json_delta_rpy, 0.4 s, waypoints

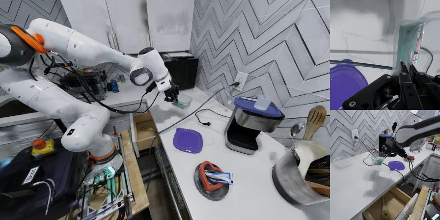R 479 25 170, 49 3 -87, 81 35 47, 7. Camera 157 -478 515, 35 74 -57, 90 -44 -2

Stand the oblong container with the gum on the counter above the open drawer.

{"arm": {"position": {"x": 13.1, "y": 49.3, "z": -30.0}, "rotation": {"roll": 0.3, "pitch": -0.3, "yaw": 0.4}, "grip": 0.00}}
